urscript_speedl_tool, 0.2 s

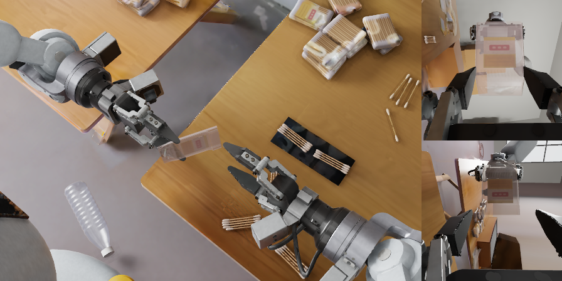R 28 792 299, -77 14 62, -10 -99 9, 79. L -52 805 322, 77 -13 -63, -10 -99 8, 60. Camera 974, 0 92 38, 100 0 0

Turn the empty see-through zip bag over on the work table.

speedl(in_tool([-0.001, 0.002, -0.002, 0.00, 0.00, 0.00]), a=5) # right
rq_move(52) # right
speedl(in_tool([0.000, -0.002, -0.001, 0.00, 0.00, 0.00]), a=5) # left
rq_move(114) # left
